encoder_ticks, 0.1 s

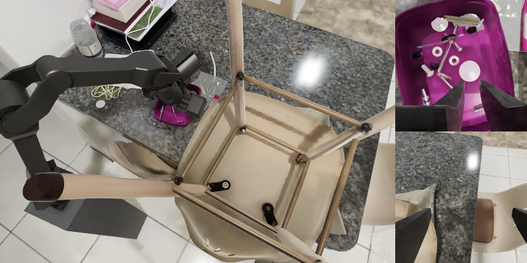R joints 1 69 74 -46 0 0, 348 -391 277, 76 2 -65, 2 -100 0, 86. L joints -33 112 81 -42 -9 -26, 378 189 52, 34 -4 -94, -9 -100 1, 16. Camera 21 -10 648, 43 17 -89, 36 -93 0
2062,2838,2893,1529,2048,2048,86,1677,3317,2972,1574,1948,1751,16

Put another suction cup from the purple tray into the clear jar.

2062,2838,2893,1529,2048,2048,86,1670,3317,2970,1574,1942,1749,16
